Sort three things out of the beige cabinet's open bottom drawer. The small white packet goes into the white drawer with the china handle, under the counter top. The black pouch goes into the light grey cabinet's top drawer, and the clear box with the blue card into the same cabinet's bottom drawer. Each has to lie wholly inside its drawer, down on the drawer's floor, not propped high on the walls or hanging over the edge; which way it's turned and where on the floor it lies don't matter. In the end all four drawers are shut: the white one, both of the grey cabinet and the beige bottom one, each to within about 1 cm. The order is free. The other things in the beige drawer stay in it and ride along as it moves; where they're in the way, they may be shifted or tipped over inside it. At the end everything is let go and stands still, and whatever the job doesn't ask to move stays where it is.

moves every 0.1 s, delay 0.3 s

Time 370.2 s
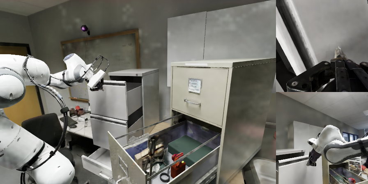C513 R431553504532571563438566457000e387516348

R499497507
R500498503
R500500499
R500501497
R499501496
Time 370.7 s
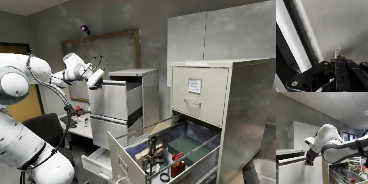C513 R429551508533570563439567458000e388516351

R499500496
R499500497
R499500497
R500500497
R500499497
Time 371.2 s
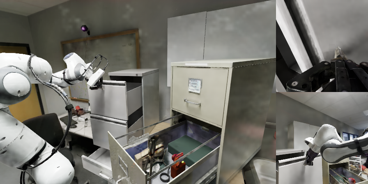C513 R430551508533571563438566457000e388516351

R500500497
R500500498
R500501498
R500502499
R500502499
R503502503
R505502508
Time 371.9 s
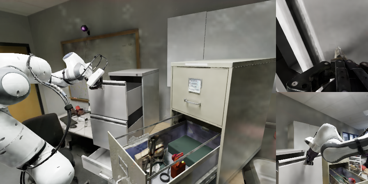C513 R429550508533571562439566457000e388516351

R508501514
R510501519
R515500533
R519498545
R527498561
R533498573
R537498581502499502500
R539498585502498503500
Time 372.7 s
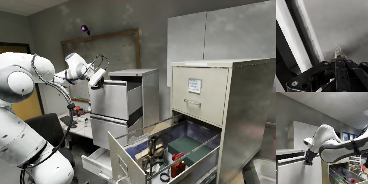C513 R432551510535571561439567457000e389515354

R540498586502498504500
R540498585502498505500
R539498584502499505500
R539498584502499505500
R536498578502499504500
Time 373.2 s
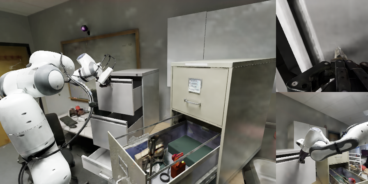C513 R443551531537571561441568457000e405514375

R534498573503499504500
R529498563503499503500
R525498555503499503500
R521498547502499502500
R519498543
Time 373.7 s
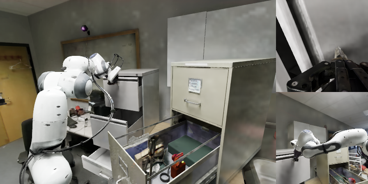C513 R454552553535572560439567457000e422521395

R517498538
R515498535502497500500
R514499532502497499500
R513499530502496499500
R512499528502497498500
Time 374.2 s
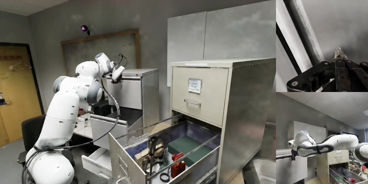C513 R460552563534572560437565458000e428530408

R511500527501497498500
R509500524501497498500
R507501520501496498500
R506501517502496498500
R505501515502496498500
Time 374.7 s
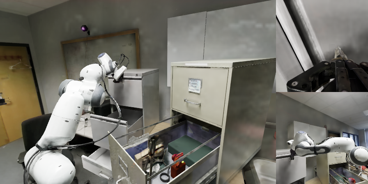C513 R463551568534572560436565459000e430535414

R504501514501496498500
R504501513501496498500
R503501512502497499500
R503501512502498499500
R503501512503498500500
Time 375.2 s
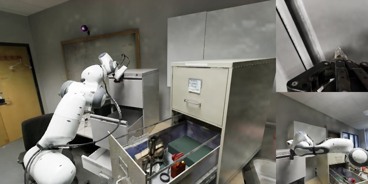C513 R464551570534572560437565457000e430538416

R503501512503498500500
R503501512503498500500
R503501512503498500500
R503501512503498500500
R503501512503498500500
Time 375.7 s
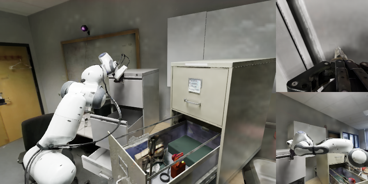C513 R464551570534573560438565456000e430538417

R503501512503498500500
R503501512503499500500
R499501504503499500500
R495501496503499500500
R492502482503500501500
R489504468502501502500
R495509448500507506514
R502516431497512509500
R514522418495517512506
R522528412493520514500
R527532410493523515500
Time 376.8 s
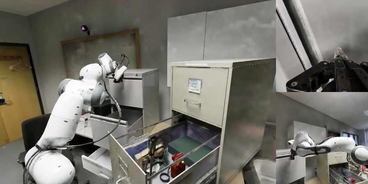C513 R464551566533571562437565459007e430533411

R528535409493524515500
R528536409492525516509
R528535408492525516509
R527533409492526516511
R527532410492526516500
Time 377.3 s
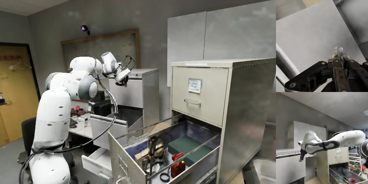C513 R474557542533580550419552471009e427522394

R525532411493526516508
R525531413493525516500
R524531414493525517508
R523530415493525517500
R522530417494525517508
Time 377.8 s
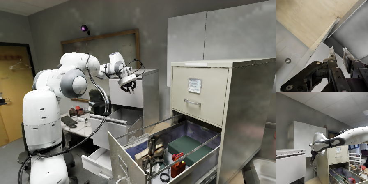C513 R487565518530589536407535489022e422517384

R522529418494525517500
R520528419495525516508
R518526419495524515500
R515524419495522514508
R512521419494521513500
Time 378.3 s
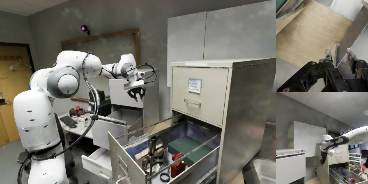C513 R502575488519596520403516516035e419515378

R508518418494519512508
R506516418495518510500
R503514419495516509508
R501513420496515508500
R497519429496512507506
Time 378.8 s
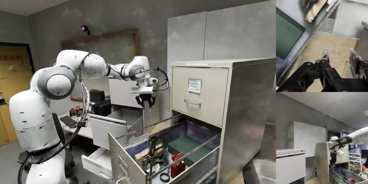C513 R514582460509599508407505537046e419514374

R495526438497509506500
R492536452498506505500
R490542463499504504500
R490540475500503502500
R489535483
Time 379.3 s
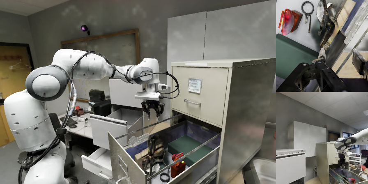C513 R520587435503600501414502551054e418514370

R489523488
R490514490
R491507491
R491505491
R491503492
